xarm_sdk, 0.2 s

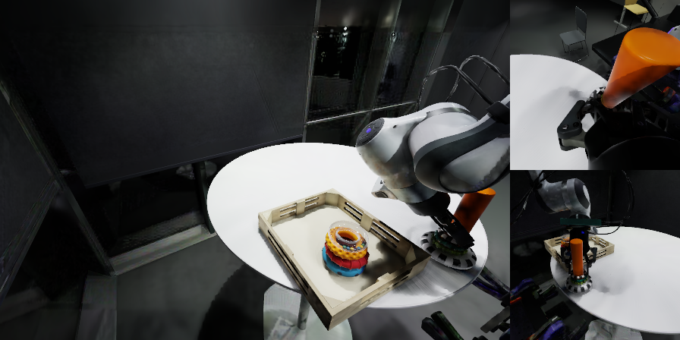R 357 -26 66, -47 -54 -70, -78 63 4, 61. Camera 285 553 445, 77 -42 -48, -50 -87 -4
arm.set_servo_cartesian([356.8, -25.6, 66.0, 176.9, -45.5, -126.6])
arm.set_gripper_position(594)

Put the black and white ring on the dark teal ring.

arm.set_servo_cartesian([360.2, -28.8, 63.0, 179.4, -45.1, -127.8])
arm.set_gripper_position(752)
